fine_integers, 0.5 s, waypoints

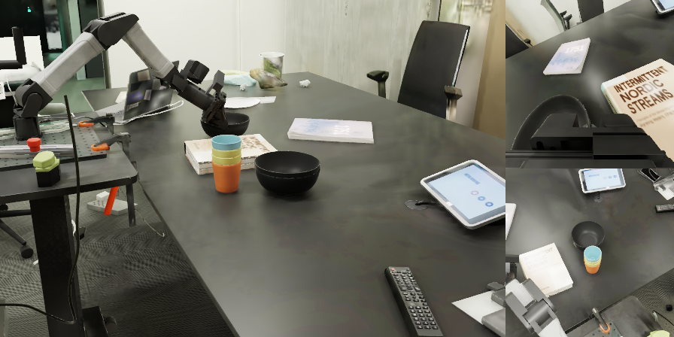R 572 200 58, 82 -7 -56, -25 -94 -24, 8. Camera 246 -1440 556, 23 90 -36, 97 -25 0
57197,19971,5803,-26408,5179,-14199,805

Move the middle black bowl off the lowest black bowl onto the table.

57149,19712,7432,-26422,5168,-14196,3357
